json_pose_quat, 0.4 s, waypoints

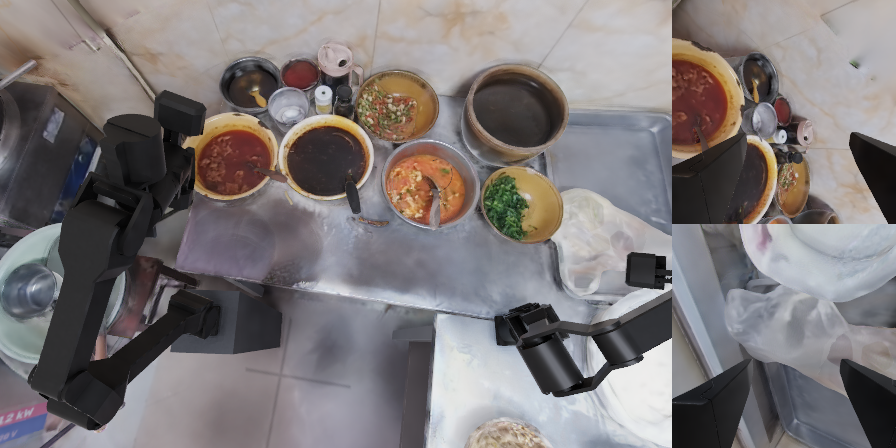R 101 -592 202, 14 -56 -82, 20 83 -53, 59. L 280 292 344, 85 -3 -52, 48 -34 81, 69. Camera -31 53 883, 29 0 -96, 3 -100 1
{"right": {"position": [0.101, -0.592, 0.202], "rotation": [0.095, 0.076, 0.951, -0.284], "gripper": 0.059}, "left": {"position": [0.280, 0.292, 0.344], "rotation": [0.291, 0.719, 0.495, 0.392], "gripper": 0.069}}

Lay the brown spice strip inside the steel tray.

{"right": {"position": [0.241, -0.522, 0.200], "rotation": [0.119, -0.140, 0.965, -0.186], "gripper": 0.061}, "left": {"rotation": [0.290, 0.719, 0.495, 0.392], "gripper": 0.070}}
